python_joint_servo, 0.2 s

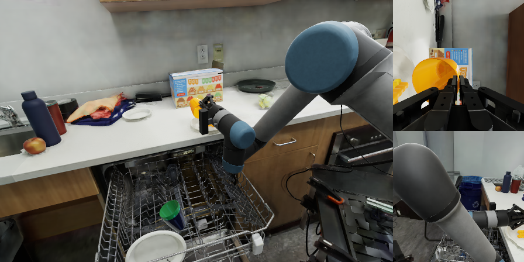R joints -202 -33 90 -242 -109 -92, 754 -253 98, 74 -66 7, -6 5 100, 3. Camera 444 457 366, 39 -80 -45, -91 -41 -7
arm.servo_j([-3.530, -0.572, 1.570, -4.219, -1.908, -1.599])
arm.gripper.move(0.003)

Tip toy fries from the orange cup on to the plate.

arm.servo_j([-3.525, -0.558, 1.553, -4.235, -1.921, -1.601])
arm.gripper.move(0.000)
